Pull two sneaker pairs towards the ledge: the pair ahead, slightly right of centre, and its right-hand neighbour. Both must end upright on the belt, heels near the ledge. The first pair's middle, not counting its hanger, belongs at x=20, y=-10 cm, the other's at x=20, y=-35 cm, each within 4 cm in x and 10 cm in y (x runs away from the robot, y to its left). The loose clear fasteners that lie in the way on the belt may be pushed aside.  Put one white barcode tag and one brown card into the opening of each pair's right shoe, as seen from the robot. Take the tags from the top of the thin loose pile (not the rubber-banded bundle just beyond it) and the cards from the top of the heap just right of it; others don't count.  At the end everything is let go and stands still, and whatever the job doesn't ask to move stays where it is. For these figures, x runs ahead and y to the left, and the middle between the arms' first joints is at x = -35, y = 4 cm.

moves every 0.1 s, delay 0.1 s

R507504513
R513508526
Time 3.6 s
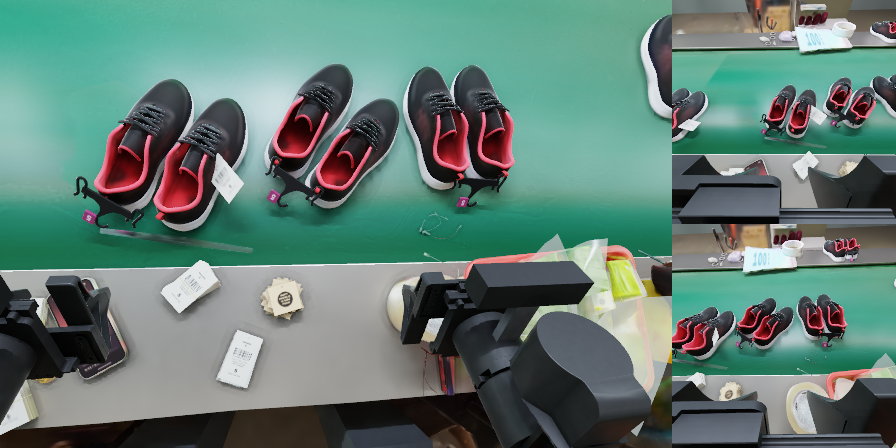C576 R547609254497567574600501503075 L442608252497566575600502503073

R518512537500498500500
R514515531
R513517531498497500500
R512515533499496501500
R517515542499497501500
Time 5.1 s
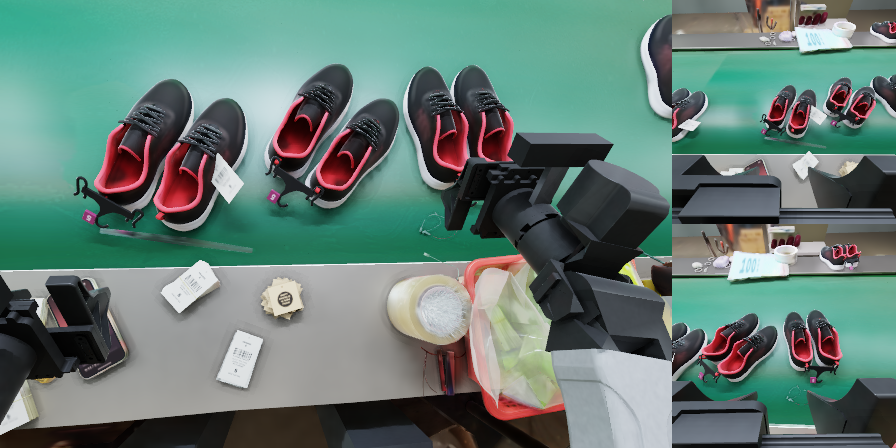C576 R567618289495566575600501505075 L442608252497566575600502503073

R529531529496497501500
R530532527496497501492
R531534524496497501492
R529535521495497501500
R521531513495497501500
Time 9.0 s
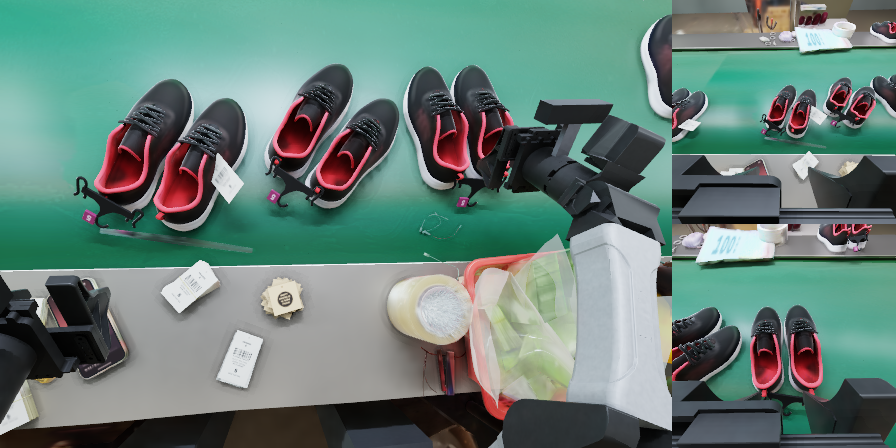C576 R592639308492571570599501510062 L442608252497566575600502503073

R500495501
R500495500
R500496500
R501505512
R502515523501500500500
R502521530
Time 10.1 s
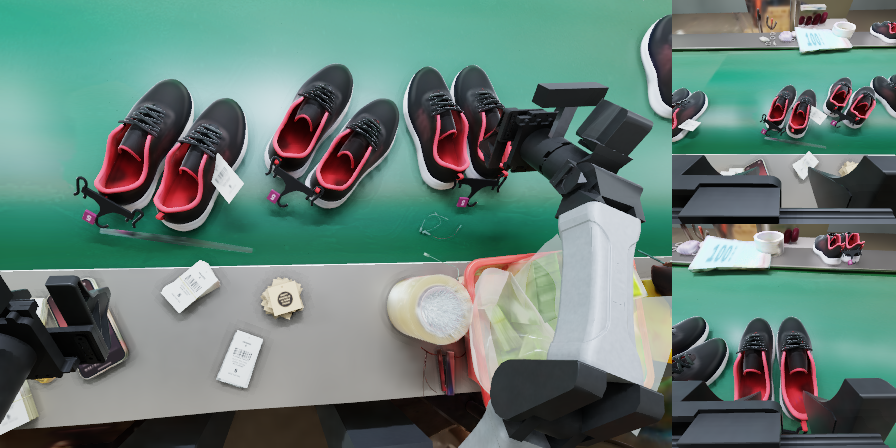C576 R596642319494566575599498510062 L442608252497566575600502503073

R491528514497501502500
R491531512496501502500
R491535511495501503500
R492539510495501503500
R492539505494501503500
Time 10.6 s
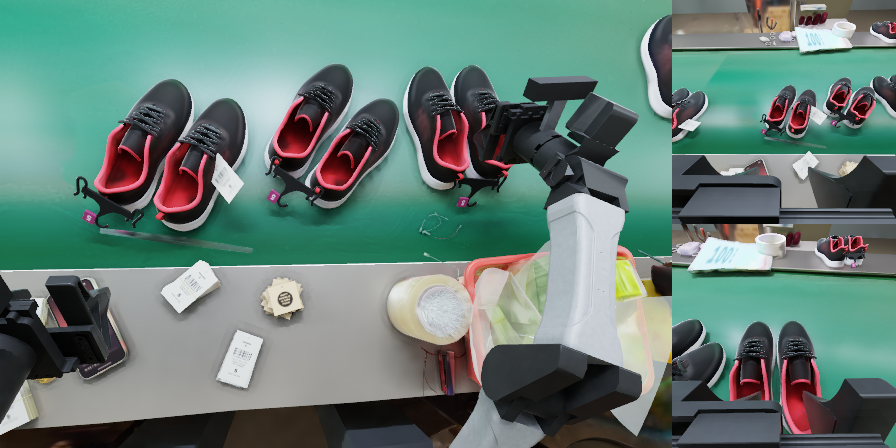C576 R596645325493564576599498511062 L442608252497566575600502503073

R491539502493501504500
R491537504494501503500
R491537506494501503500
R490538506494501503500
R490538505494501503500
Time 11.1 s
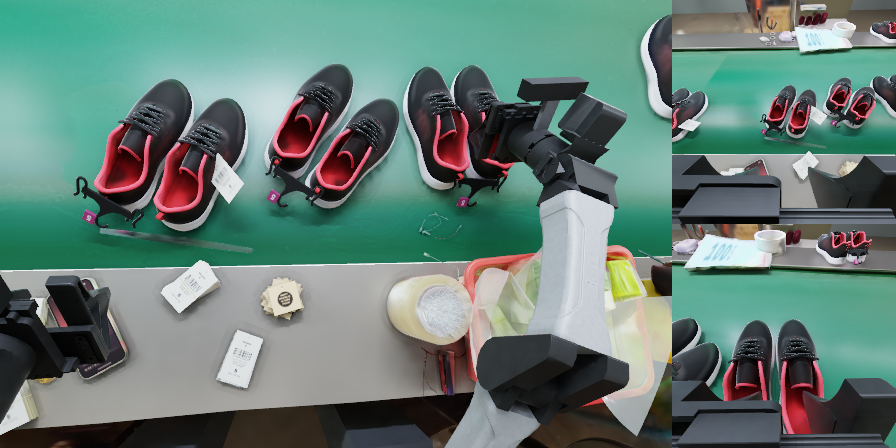C576 R596648327493564576599498511062 L442607252497566575600502503073

R490536501493501503500
R491534500493501503500
R492531500494501503500
R492530499493501503500
R491531498493501503500
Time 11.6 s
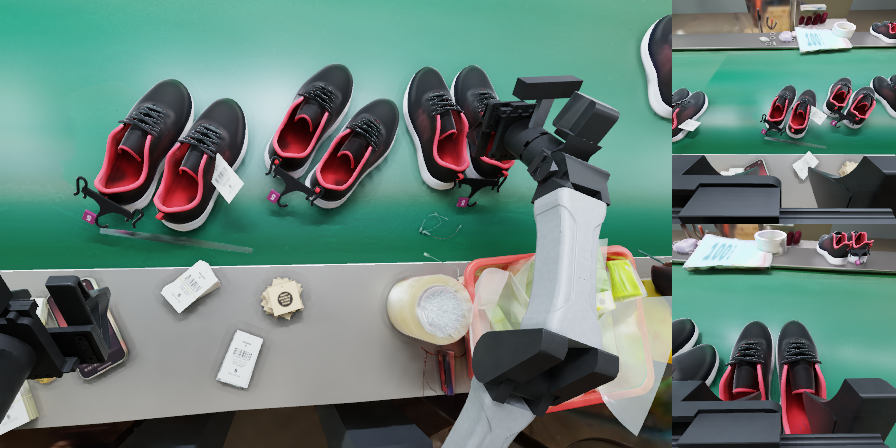C576 R595650328493564576599498512062 L442607252497566575600502503073

R491532497493501504500
R491533494492501504500
R492530494493501503500
R492530494493500503500
R492529495493500503500
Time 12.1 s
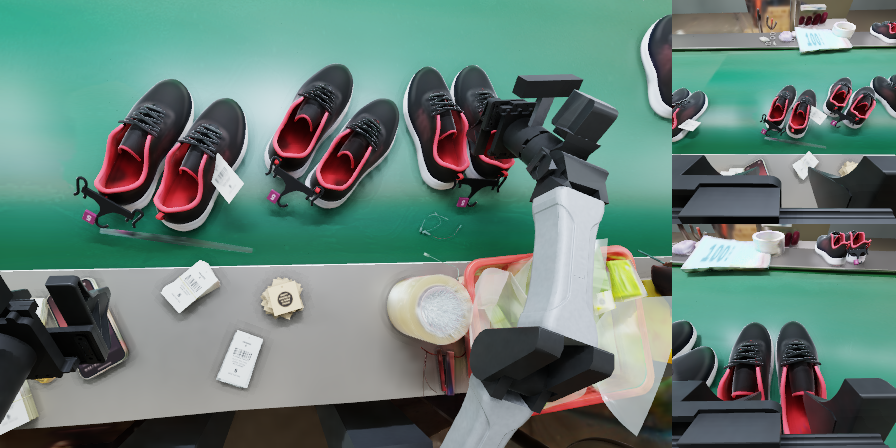C576 R595650329493564577599498510062 L442607252497566575600502503073

R492510493493500503500
R492490491493500503500
R490489488494499502505
R490489486495499502505
R492495484495499502500
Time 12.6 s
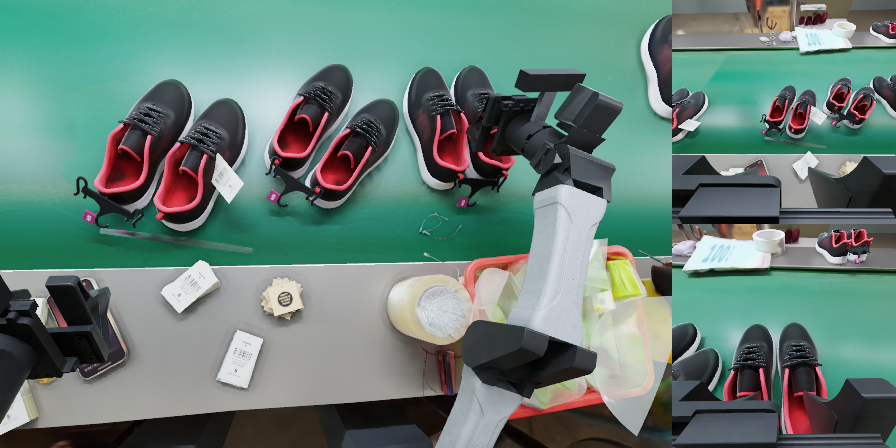C576 R594649329493566575599500510066 L442607252497566575600502503073

R494489484497499501500
R498472494503499499500
R502459502508499497500
R503455508510499496500
R503459507509499497500
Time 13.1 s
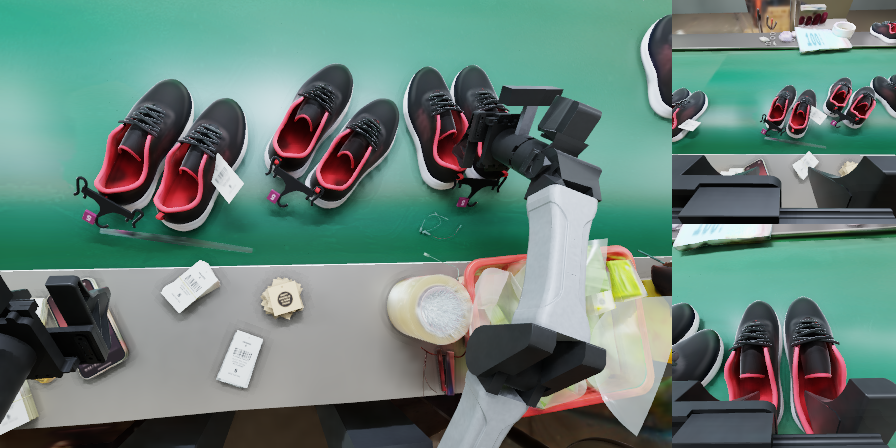C576 R591656322490574567599505510067 L442607252497566575600502503073

R503464507508499497500
R503466507508499497500
R503467507508499497500
R503470506507499497500
R502479505506500498500
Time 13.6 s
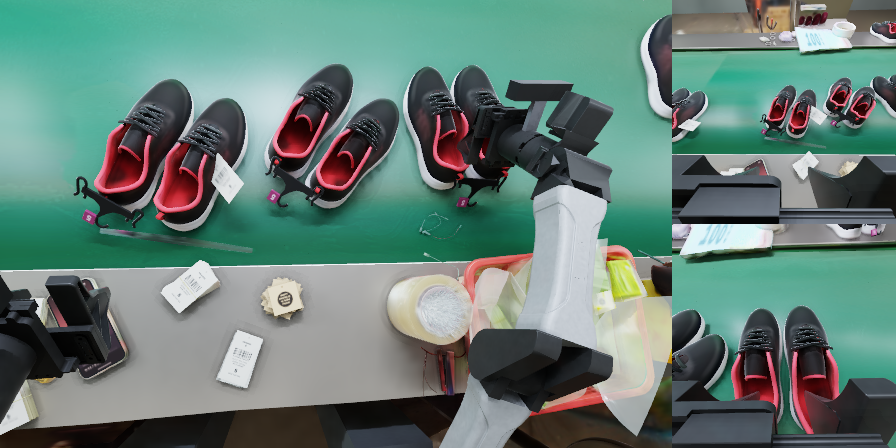C576 R591650323491571569599503510067 L442607252497566575600502503073

R502493503503500499500
R501506501
R500516497497500501500
R499519496496500501500
R499518496496500501500
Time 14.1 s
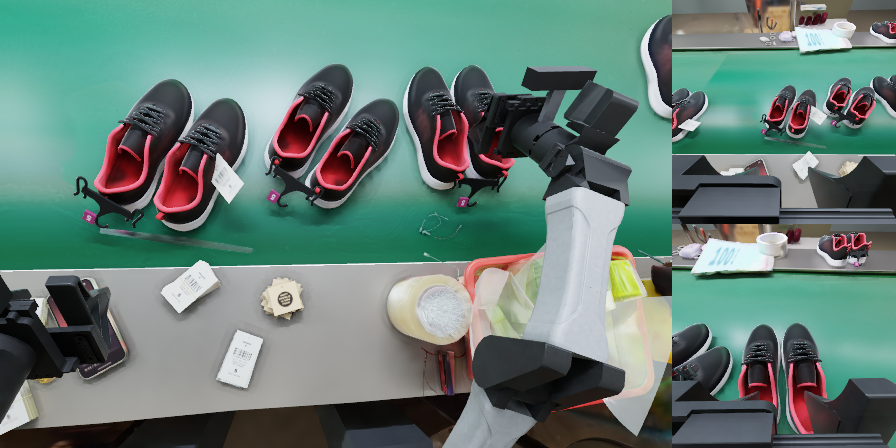C576 R592643325492567574599500511067 L442607252497566575600502503073

R499510497
R500505500
R500504500
R500504500
R500504500
R500504500
R500504500
R500503500
R500503500
R500503500
R500503500
R500512502
R500521504
R500520504
R500527504
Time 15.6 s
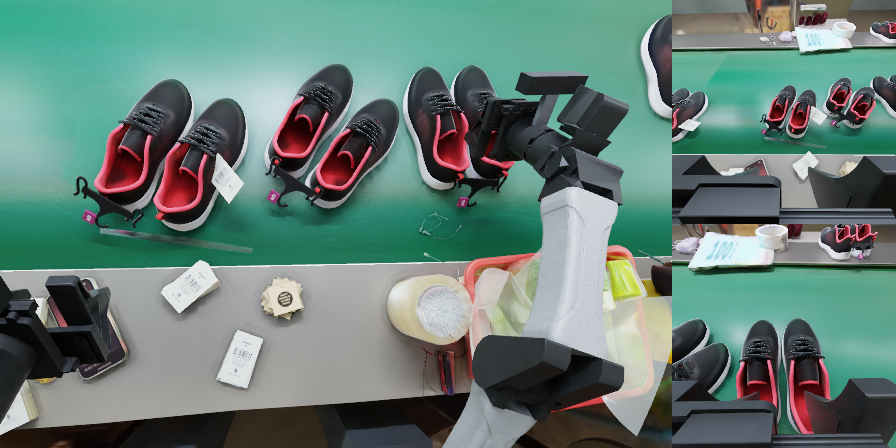C576 R592646325492568573599500511067 L442607252497566575600502503073

R500528504
R499528504
R499522503
R499520503
R499517504
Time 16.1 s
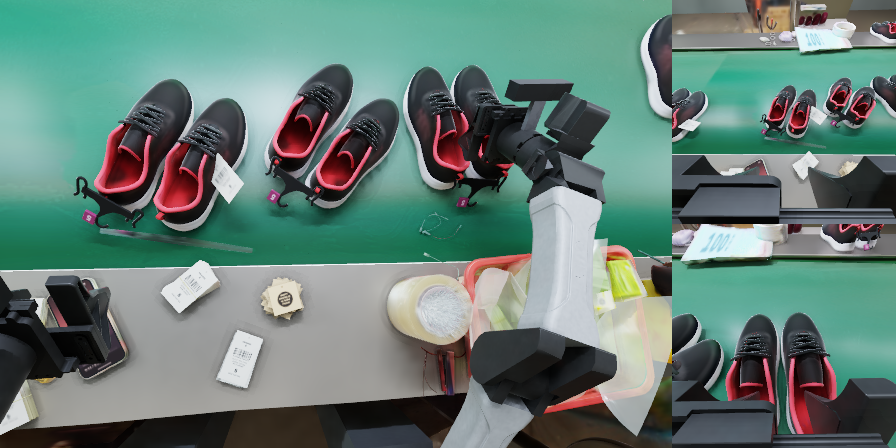C576 R592652326492568573599501511067 L442607252497566575600502503073

R499518504
R498520503
R498520502
R497519502
R498517502
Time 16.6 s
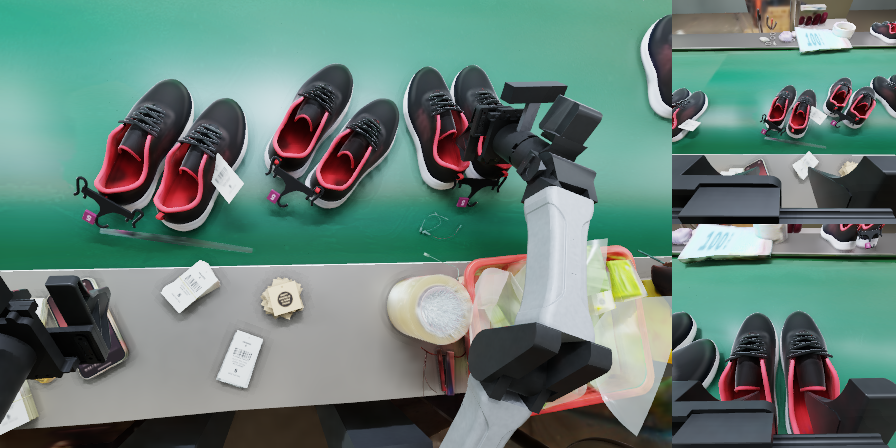C576 R593655327492568573599500511067 L442607252497566575600502503073

R497515501
R498512500
R498510500
R498509500
R498510500
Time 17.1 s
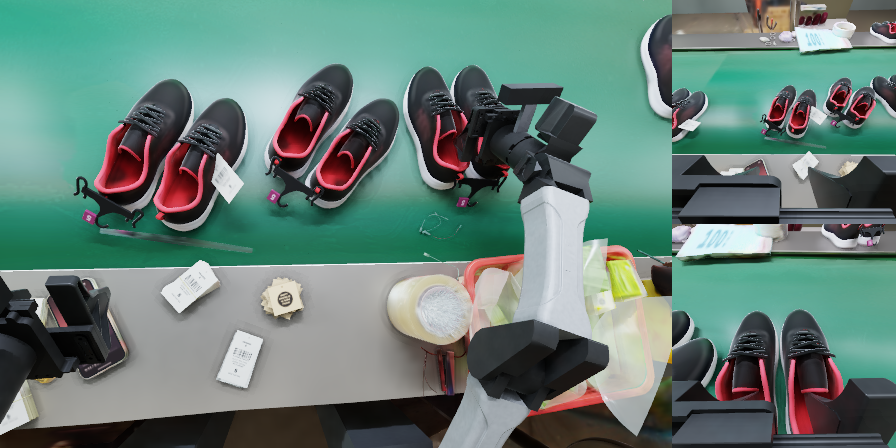C576 R593657327492568573599500511067 L442607252497566575600502503073

R498509499
R498507500
R499505500
hold
hold
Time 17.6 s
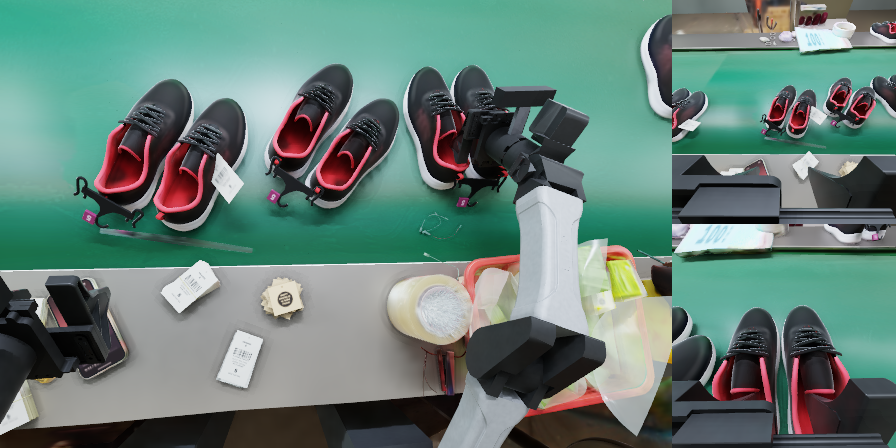C576 R592660327491568572599501511067 L442607252497566575600502503073

R501497500
R501497500
R501497500
R501497500
R501497500
R501497500
R500497500
R501498500
R500498500
R500498500
R501497500
R500498500
R500498500
R500498500
R501498500500500500464
R500498500500500500464
R500498500500500500477
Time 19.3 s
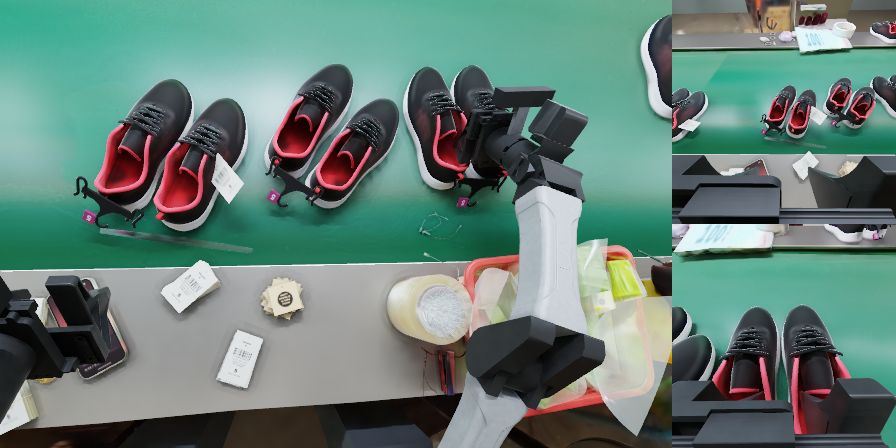C576 R592660327491569572599501511054 L442607252497566575600502503073

R501498499499500501489
R501491496499500501490
R502484493499500501489
R501484480495500500490
R499484468491500500490
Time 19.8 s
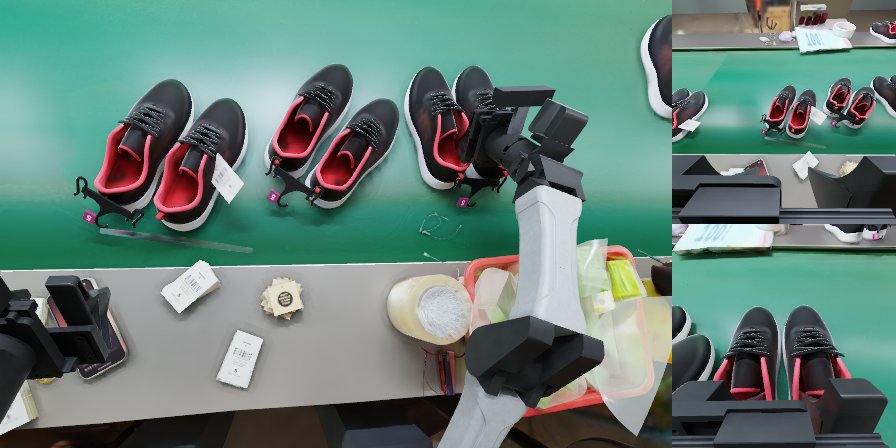C576 R592660327492569572599500511042 L442607252497566575600502503073

R499485455487500499490
R500485447484500499490
R502484445484499498490
R504484447486499498490
R505484454488499499490
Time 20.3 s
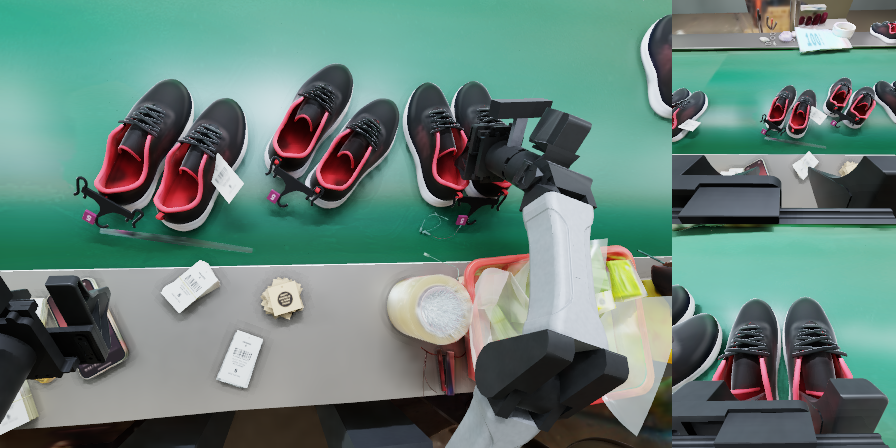C576 R590660315492578562599501511041 L442607252497566575600502503073

R506485459490500499490
R505485465492500499490
R504485467492500499490
R504485469493500499490
R504485472494500499490
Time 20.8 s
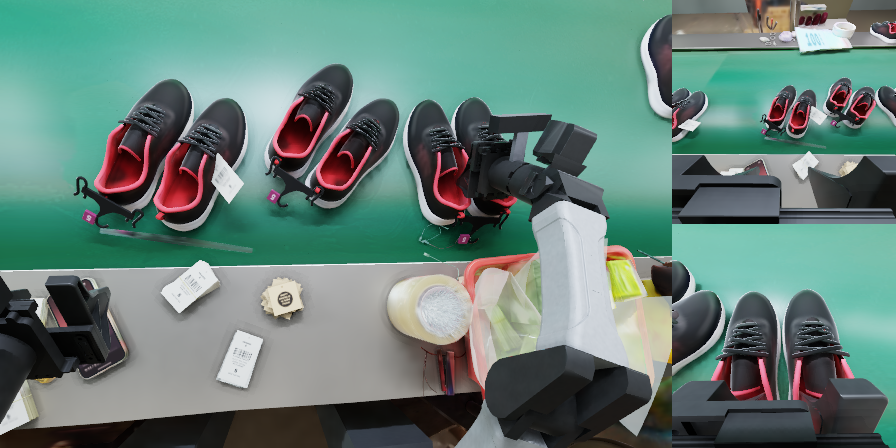C576 R591660306492583555599502512041 L442607252497566575600502503073

R504485473494500499490
R505488477495500499490
R504491478495500499490
R504493478495500499490
R505493479496500499490
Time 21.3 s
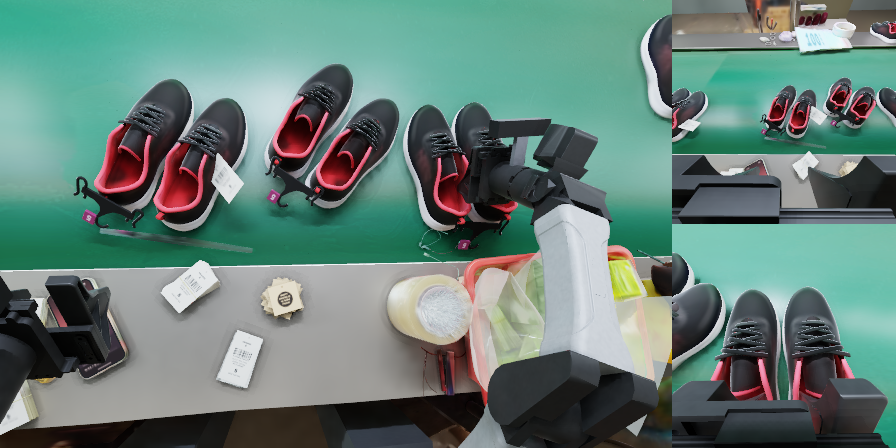C576 R591660303492585552599502512041 L442607252497566575600502503073

R505493481496500499490
R505493482496500499490
R505493483496500499490
R505493483496500499490
R505493483496500499490
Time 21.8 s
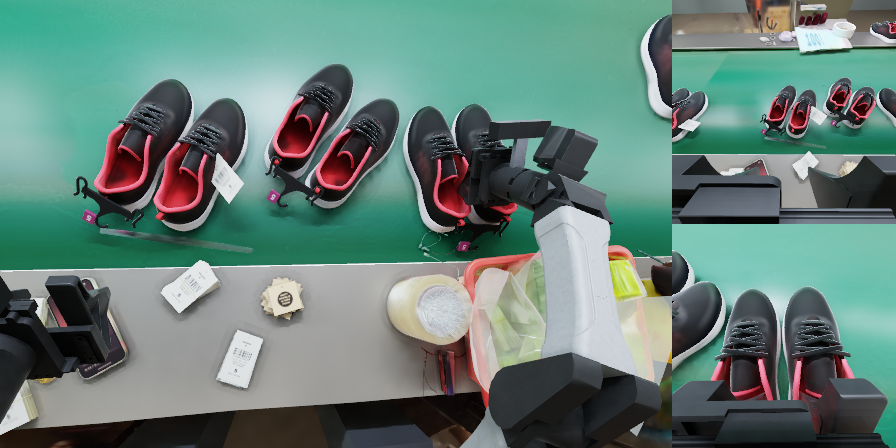C576 R591660302492585552599502512041 L442607252497566575600502503073

R505493484496500499490
R504494488
R503494494
R501494499
R500494500
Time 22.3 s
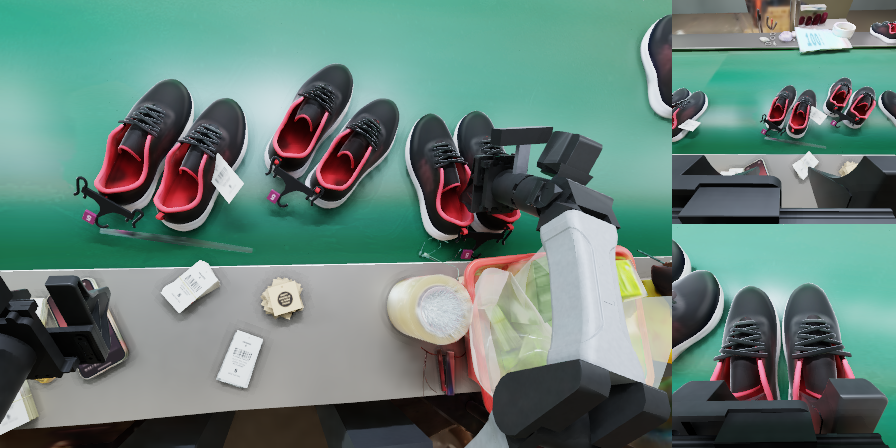C576 R592659298492587548599502512041 L442607252497566575600502503073

R500494501
R500495501
R500495502
R499496503
R500496506503499500490
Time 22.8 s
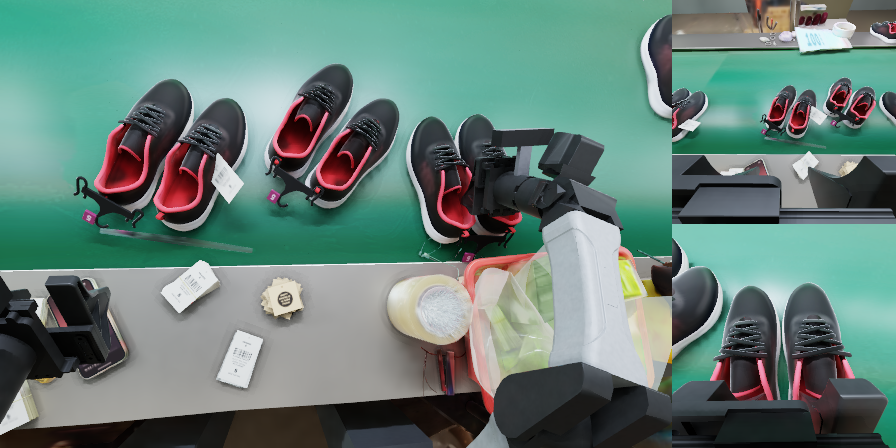C576 R592659296493588546599502511041 L442607252497566575600502503073

R499496509504499500490
R499496509504499500490
R500497509504500500490
R500497509504500500490
R500497509504500500490
R500497509504500500490
R500497508504500500490
R500497508504499499490
R500497508504499499490
R500497508504500499490
R500497507503500500490
R500497506
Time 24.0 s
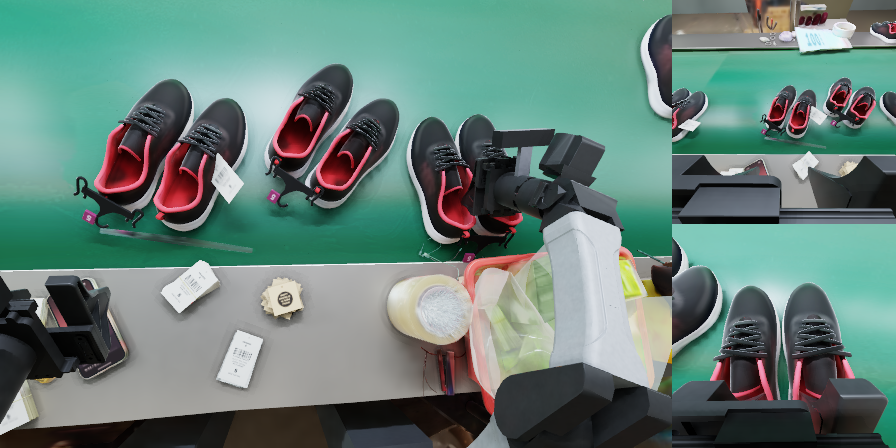C576 R592659297493588547599501511041 L442607252497566575600502503073

R500497504
R499498502
R499498501
hold
hold
